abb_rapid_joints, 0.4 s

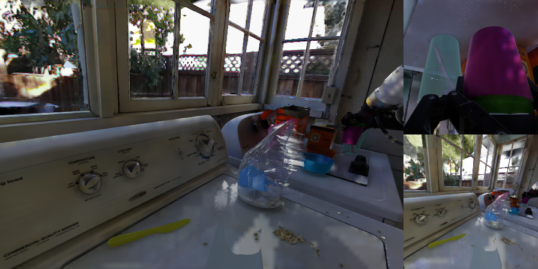R joints -15 26 -21 -113 -37 180 52, 653 -390 151, 49 -46 -74, 70 71 2, 73. Camera 347 679 313, 78 -57 -26, -57 -82 7
MoveAbsJ [-14.6,26.3,-20.7,-112.5,-37.0,180.1,51.8], vmax, fine, tool0;
g_MoveTo 72.8;

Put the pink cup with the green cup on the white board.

MoveAbsJ [-17.7,31.1,-18.3,-106.7,-35.5,180.0,49.9], vmax, fine, tool0;
g_MoveTo 32.5;
